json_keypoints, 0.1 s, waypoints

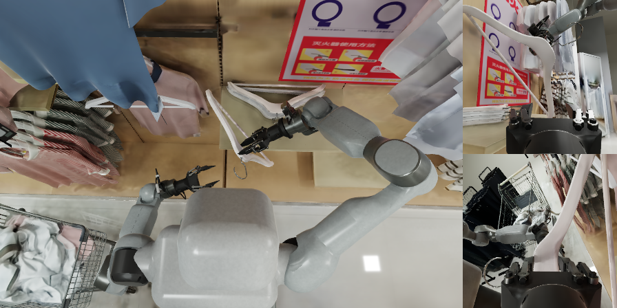R 391 -63 255, -24 80 -54, 84 -10 -53, 46. L 345 38 90, 28 -93 26, -96 -29 -3, 65. Camera -9 -47 1312, 34 2 -94, 2 -100 -1
{"right": {"points": [420.5, -159.6, 319.6, 363.6, -59.8, 271.8, 419.1, -66.4, 237.2]}, "left": {"points": [311.8, 148.8, 58.7, 304.7, 25.3, 88.3, 385.6, 50.2, 90.7]}}

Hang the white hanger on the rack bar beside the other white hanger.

{"right": {"points": [414.4, -148.2, 306.2, 375.8, -46.3, 254.8, 393.5, -47.4, 243.6]}, "left": {"points": [311.2, 148.8, 57.9, 304.8, 25.3, 88.0, 385.5, 50.6, 90.2]}}
